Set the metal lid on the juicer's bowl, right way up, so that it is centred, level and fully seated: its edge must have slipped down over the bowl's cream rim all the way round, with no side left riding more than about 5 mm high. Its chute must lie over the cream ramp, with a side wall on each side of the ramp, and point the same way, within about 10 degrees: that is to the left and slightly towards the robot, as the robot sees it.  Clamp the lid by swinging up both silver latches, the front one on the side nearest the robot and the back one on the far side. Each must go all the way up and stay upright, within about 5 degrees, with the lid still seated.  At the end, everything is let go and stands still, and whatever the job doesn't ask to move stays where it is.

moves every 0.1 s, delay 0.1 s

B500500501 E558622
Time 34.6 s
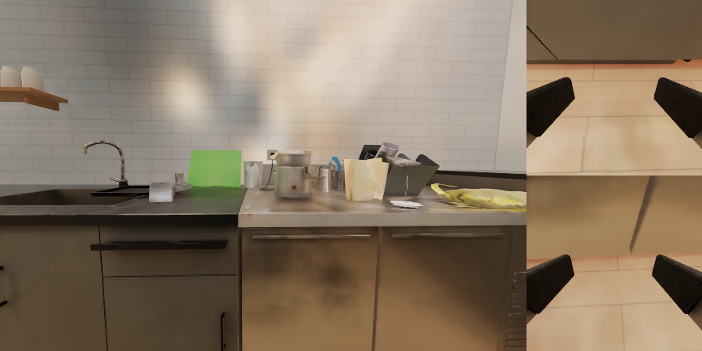C504 R598678381500567574600501499086e605637257 L401693365500569573600499501087e396640241 E502506

L499503498 E558622
L498503498 E523580
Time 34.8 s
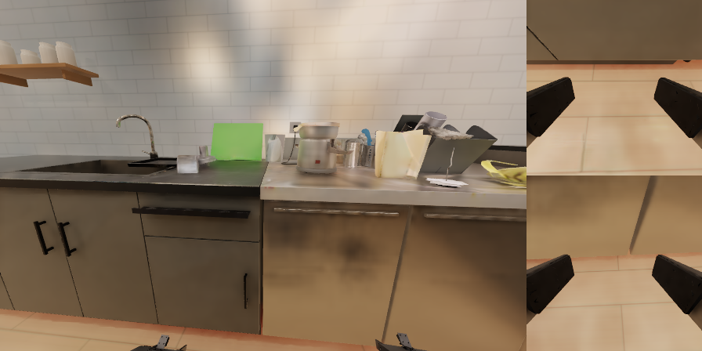C518 R619675361512567573598501483086e606634237 L422690376511569572599499486087e398638255 E508517

L499502498 E501522
L499503498
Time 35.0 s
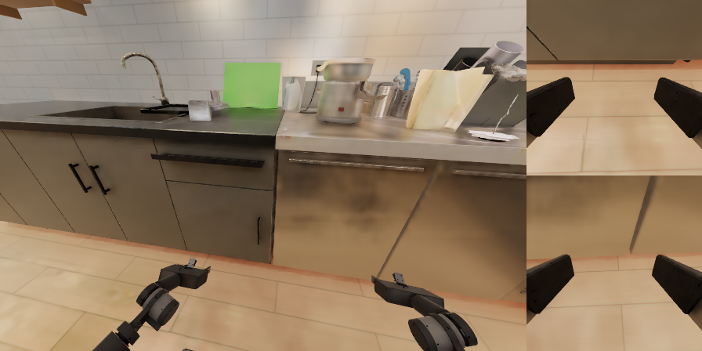C528 R625673354515567572598501479086e606632231 L428687378514569571598499481087e399635257 E511528

L499503499
R496478500501499500500 L497478500
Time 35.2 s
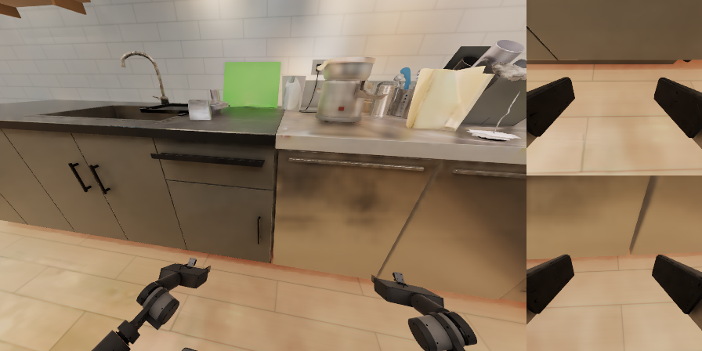C528 R625673354515567572598501479086e606632231 L428687378514569571598499481087e399635257 E511528

R493455499 L495454501
R492447499502498501500e522493507 L495446503
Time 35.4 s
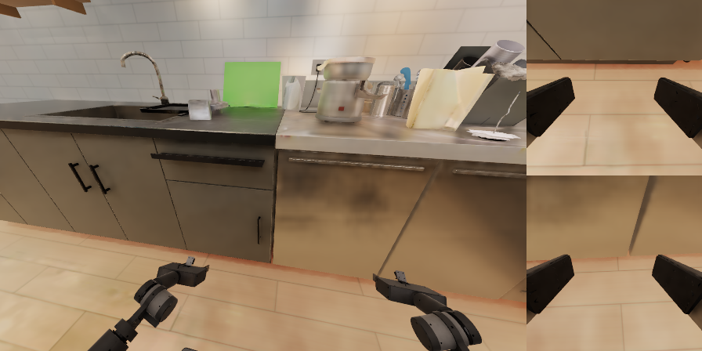C528 R624667353515567573598501479086e607632231 L427682377514569571598499482087e397635258 E511528

R492448499502497501500e529490509 L495447503500499500500
R493448498 L495446503
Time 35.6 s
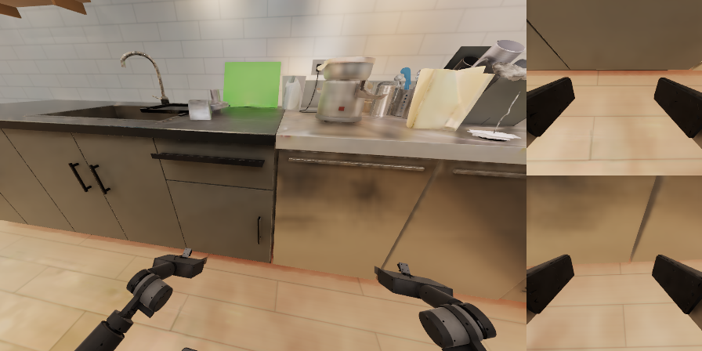C528 R622655353513566574598503480086e611630233 L426670378514569571598499482087e396635261 E511528

R492447499501498500500 L495447504500499501500
R495470500e519477502 L497469502501499500500
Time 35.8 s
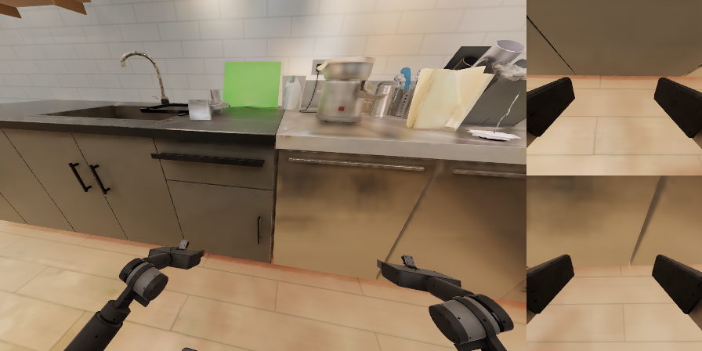C528 R621645353512565575598503482086e615628236 L425659379513569571598499483087e397634265 E511528

R495468499501499500500e523471499 L498467502500499499500e628462499
R498477498 L497477499500500500500e617466496
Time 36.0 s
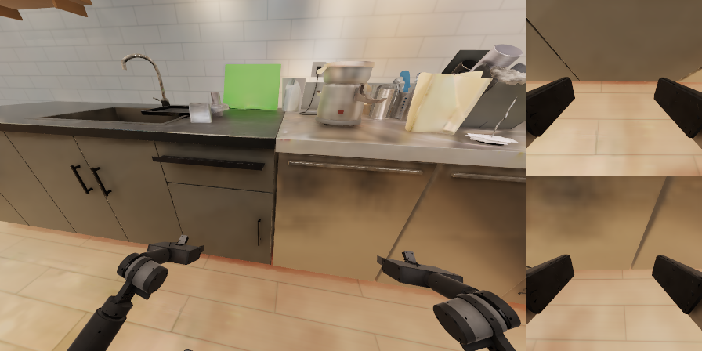C528 R620642353511565575598503482086e618627237 L424655380512568572598501483087e407634266 E511528

R496467500502498500500 L505469499497499497500e581459513
R496477499e511473496 L503476497499499497500
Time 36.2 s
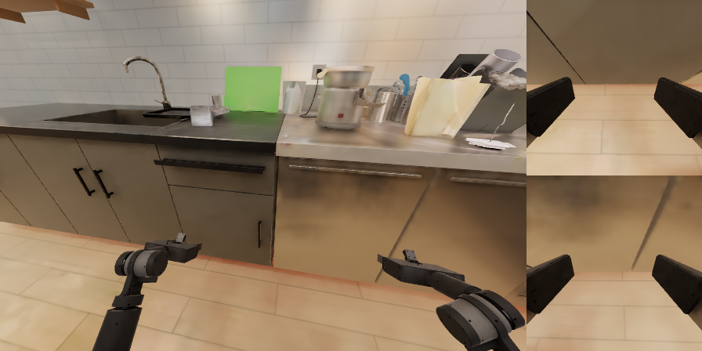C528 R619640353510564576599503484086e621626237 L423654380512569572599500483087e427631266 E511528

R495467499e514468500 L498465505500499500500
R497477498 L497477497500500500500
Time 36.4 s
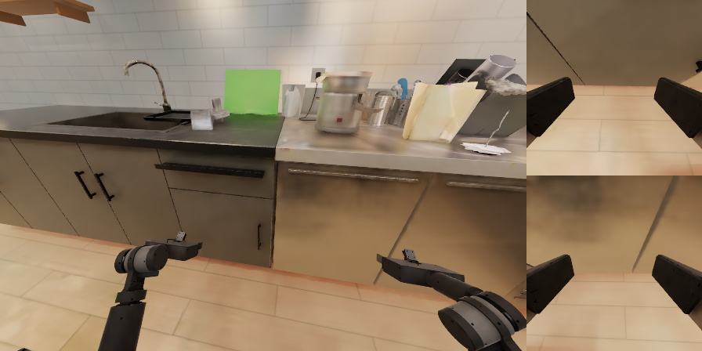C528 R618639352510563577599504484086e622625237 L423653380512569571599499484087e431630267 E511528

R496467500501499500500 L497466504500500500500
R497477499 L497477499500500500500
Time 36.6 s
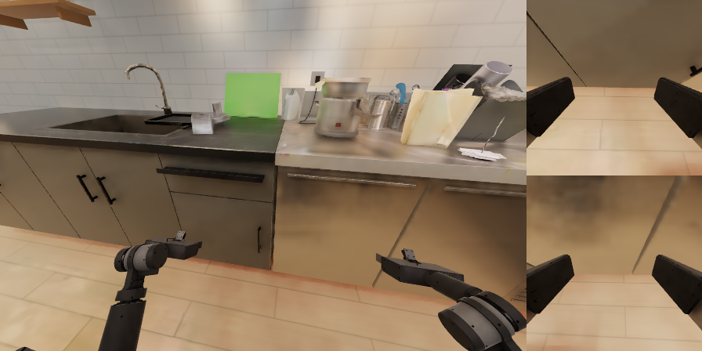C528 R617638352509563577599504485086e624625237 L422652381512569571599499484087e431629268 E511528

R499489501 L499486499
R496477499501499500500e508475498 L498478500499499500500
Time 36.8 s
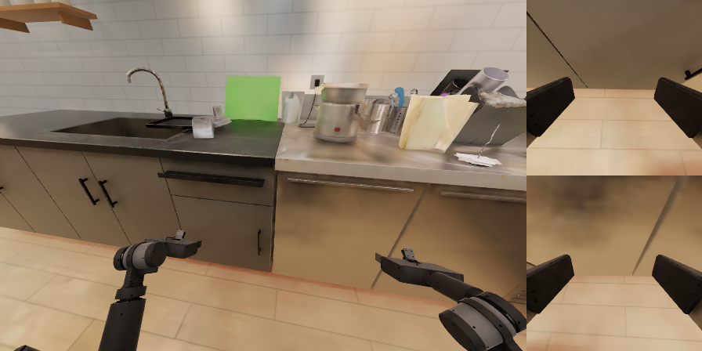C528 R616638353509562578599504486086e624625236 L422651381512568572599499484087e431629269 E511528

R496477499e509472496 L498476500501499500500
R496466499501498500500 L497466504500500500500
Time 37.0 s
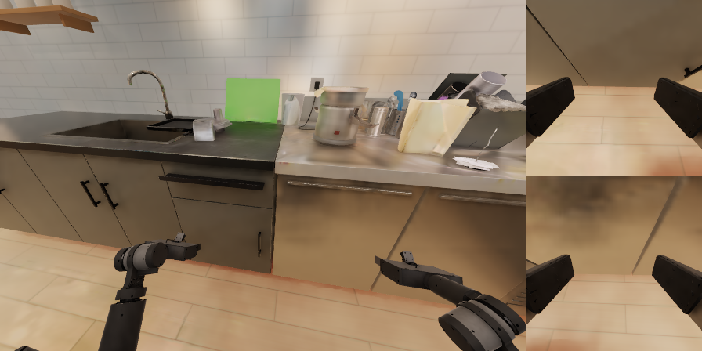C528 R615638352508562578599504486086e625624236 L422652381512569572599499484087e431629268 E511528

R497477498 L497476497500500500500
R495466500501499500500 L497465504500499500500
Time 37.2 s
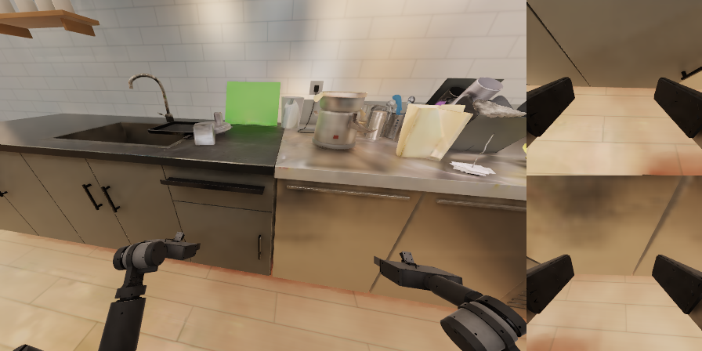C528 R614638352507562578599505488086e626624235 L421651381512569571599500485087e431629269 E511528

R497477499 L497477499500500500500
R499489501 L499486499503500500500
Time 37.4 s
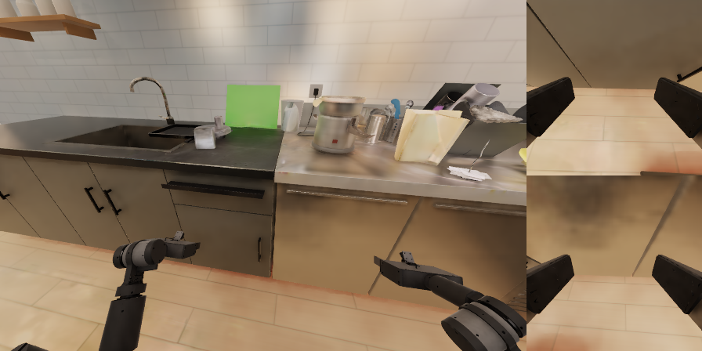C528 R614637352507562578599504488086e626624235 L421650382512569571599499485087e432629270 E511528

R497477499501499500500 L498478500499500500500
R496476499 L497476499500500500500
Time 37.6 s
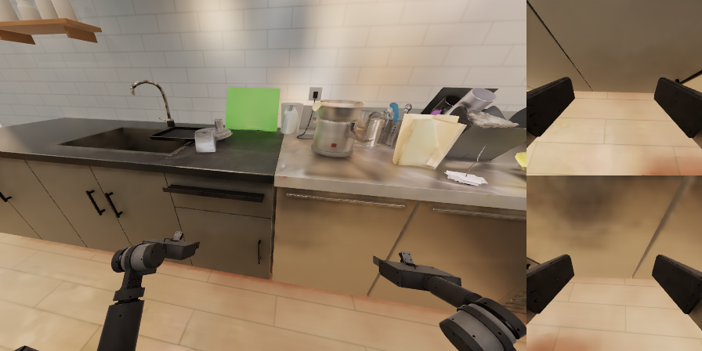C528 R613639351507562578599504488086e626624234 L420652381511569572599500485087e431629268 E511528

R493467500501499500500 L497466504500499500500
R495477499 L497476498501500500500
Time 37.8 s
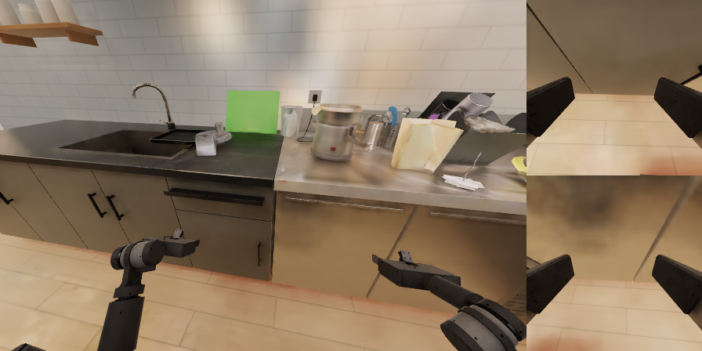C528 R612638352506561579599504489086e626624234 L420651382512569572599499485087e431629270 E511528

R493467500501498500500 L497465504500500500500
R495477498 L497476499500500500500
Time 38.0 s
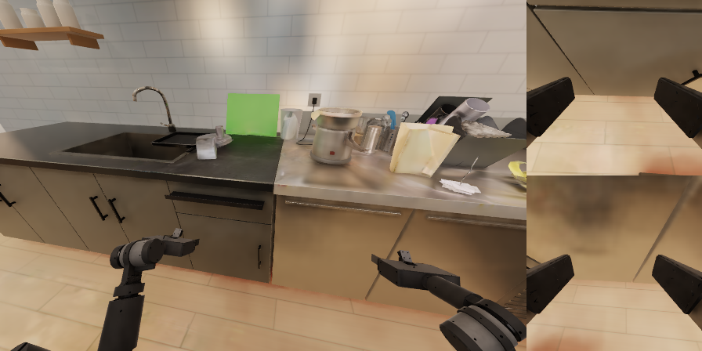C528 R611637352506560579599504490086e625624234 L419650382511569572599499485087e432629271 E511528

R498489500 L499486499
R493478498501499501500 L497478499499499500500
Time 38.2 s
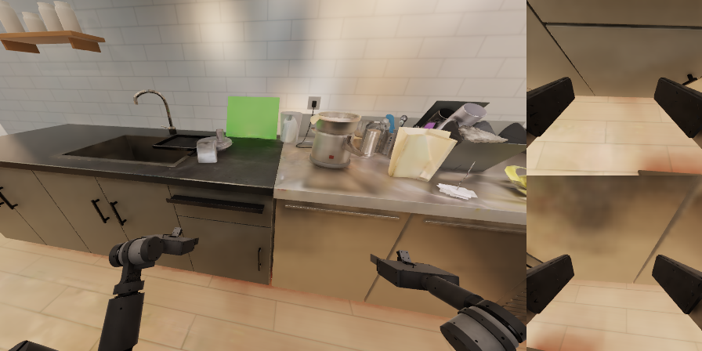C528 R610638352505560580599504491086e625624234 L419649383512567573599499485087e432628271 E511528

R493477499 L498477500501499500500
R490468499 L497466504500500500500
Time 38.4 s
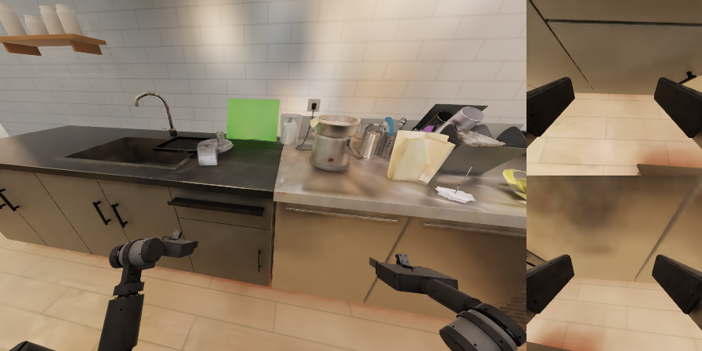C528 R609638351504560580600505492086e625625233 L418650382511568572599500485087e432628271 E511528

R493477498 L497476498500500500500
R489468499502498500500e499474500 L497464505500499500500
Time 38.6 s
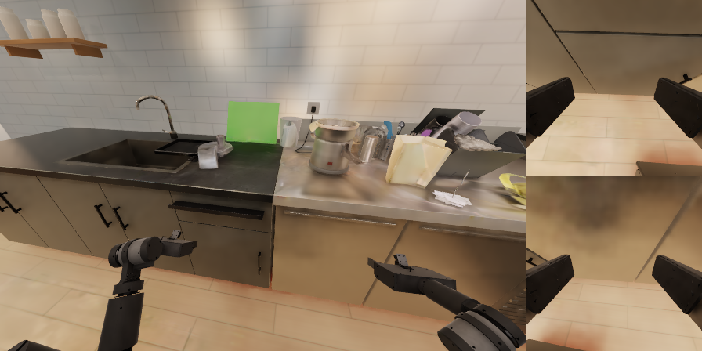C528 R607638351503559580600505492086e624625233 L417649383511568572599499486087e432628272 E511528

R491478498 L498477497501499500500
R488469499 L497465504500500500500
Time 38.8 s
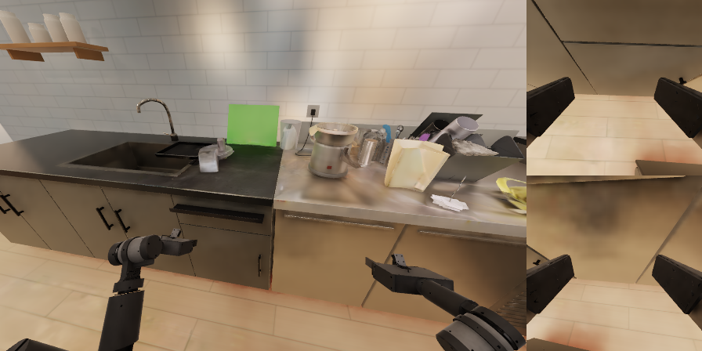C528 R605637351502558581600506493086e623626233 L417648383511568572599499486087e432628273 E511528

R491478498 L497477498500500500500
R496489500 L500486500503500500500
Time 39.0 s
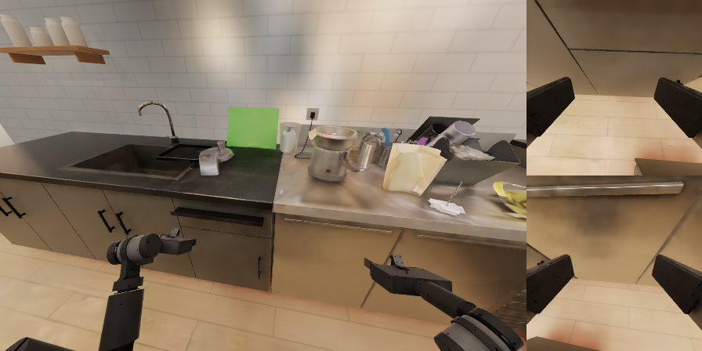C528 R603637350502558581600505494086e623626232 L416648383510569572599499486087e432628273 E511528

R490479498501498500500 L498478499499500501500
R490479498 L497476499500499500500
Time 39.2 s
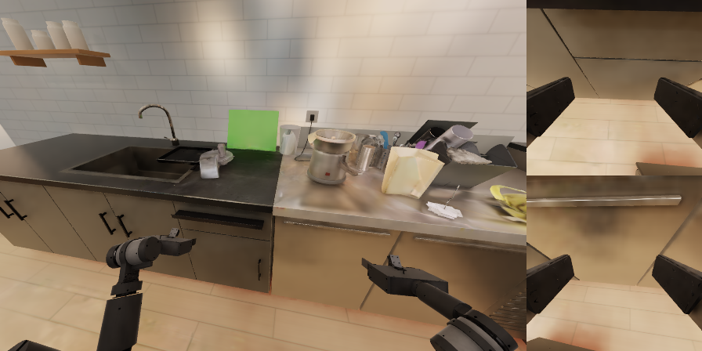C528 R601639350501558581600506494086e622626232 L416649383510568572599500486087e432628272 E511528

R486470498502497501500 L497466503500499500500
R489479498 L498477498501500500500
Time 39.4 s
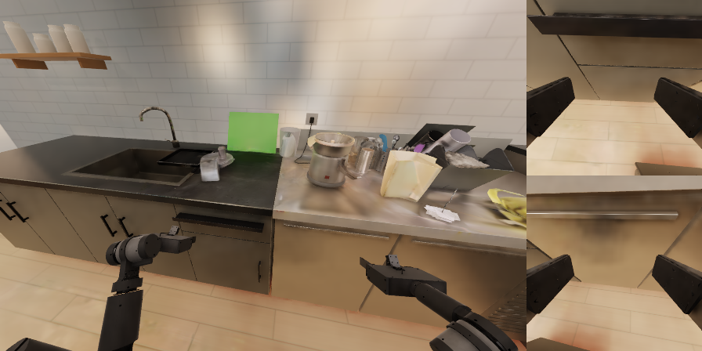C528 R599638350500557582600506496086e622627231 L416648383510568572599500487087e432628273 E511528

R483471498505495501500 L497465505501500500500
R487479498504495500500 L497477500500500500500
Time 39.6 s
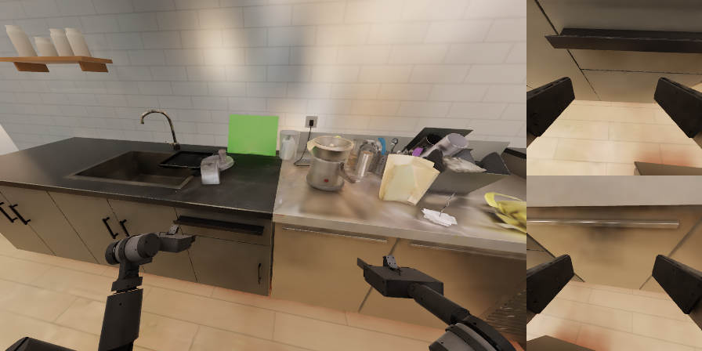C528 R596638349497555583600507499086e621627230 L415647384510568573599500487087e433627274 E511528

R483472497505493501500 L496464504
R474462496507490502500 L494456510501498500500
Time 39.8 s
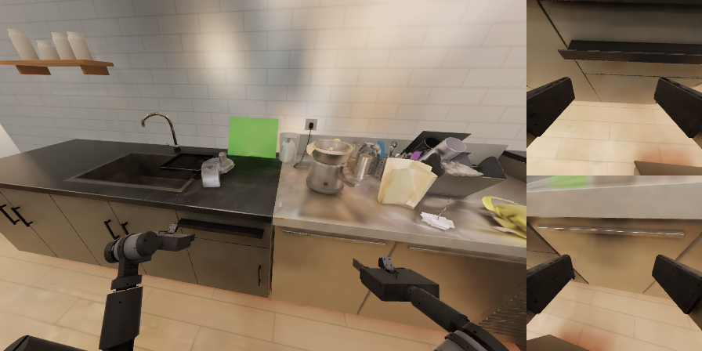C528 R592638349493552585600507503086e621628227 L415646384510568573599500487087e433627276 E511528

R468455495509489502500 L493445520504497500500
R466458494509489502500 L491451527506496500500e488487526
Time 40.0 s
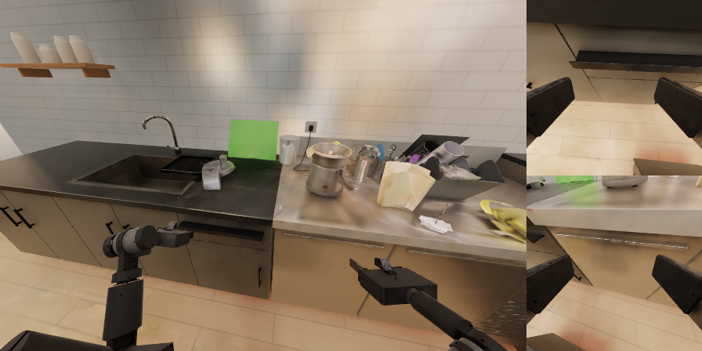C528 R587633348486547587599508511086e622628226 L413640387509567574599500488087e433625280 E511528

R464460494509488502500 L490455533508494500500e482493524
R463461495509488502500e510490509 L490460537509493501500
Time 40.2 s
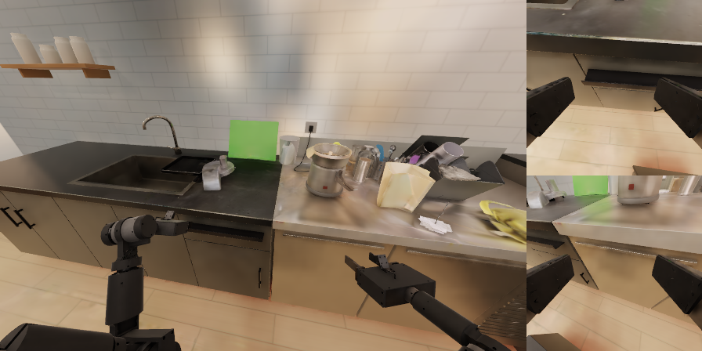C528 R579625347478541589598508520086e623627226 L411630393507563577600500492087e431623286 E511528

R462462495508489501500e510490512 L490462540509494501500
R460464494508489501500 L490463542508494501500e475490526
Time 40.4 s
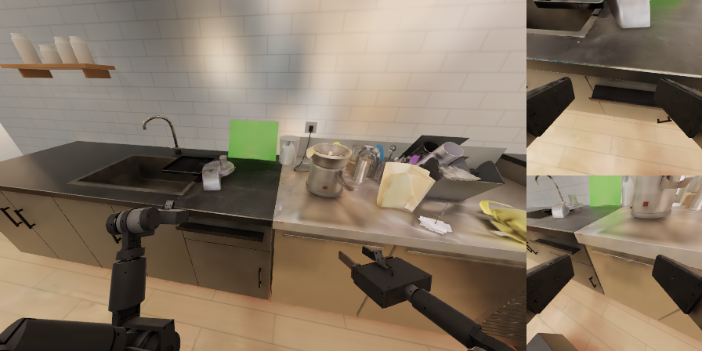C528 R571617346470535589595508529086e625626228 L410622401502558582600501497087e428622291 E511528

R459464493509489502500 L490463542508494501500e470489526
R459464493509489502500 L489464541508494502500
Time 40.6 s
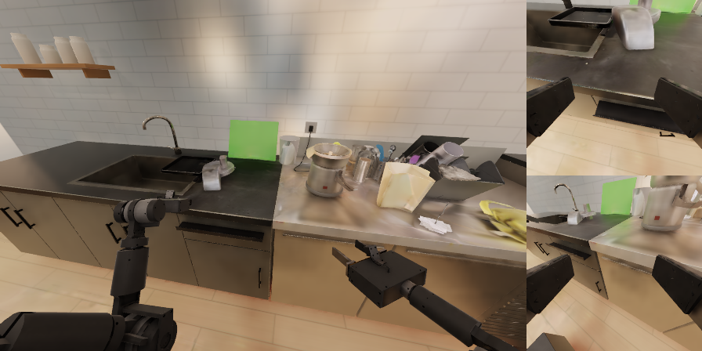C528 R563610344463529588593506537086e626625231 L407615410498553585600501502087e424619297 E511528

R459464494508489502500e504489520 L490463541508494500500
R459464494508489502500e505486524 L490463542509494500500e483479525
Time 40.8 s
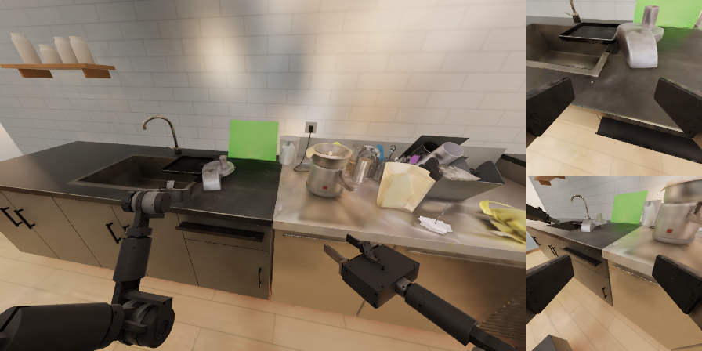C528 R554602343455523586589506545086e625624235 L406607419494548588600501506087e421616303 E511528

R460464493509489501500 L490463542509493501500e481478524
R460463493509489501500 L489464541508494502500
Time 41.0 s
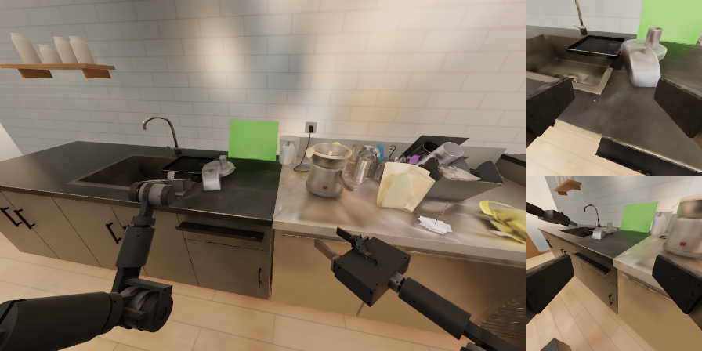C528 R545595342448517584585503552086e626622240 L403600428490542590599500511087e418612308 E511528

R459463493509489502500 L490462541508494501500
R476479496505494501500 L494478523505496500500
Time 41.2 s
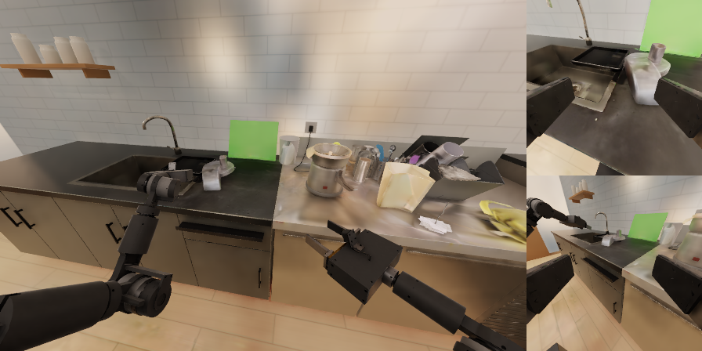C528 R537587340441511580581501559086e624620245 L402592437485537592599500516087e416607313 E511528

R493494499e504493505 L498493506
Re506494501
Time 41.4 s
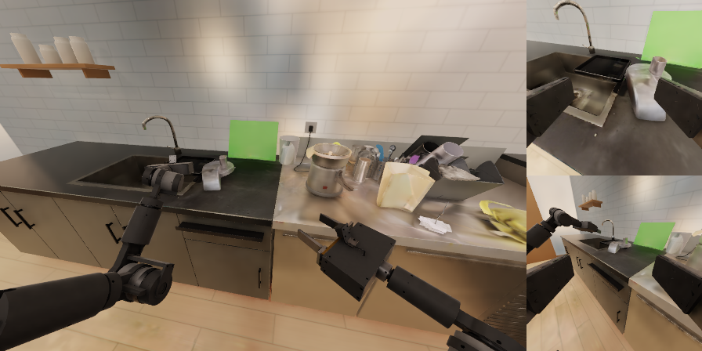C528 R532583339438508578578500563086e623619248 L401587441484533593598500518087e416603315 E511528

hold
hold
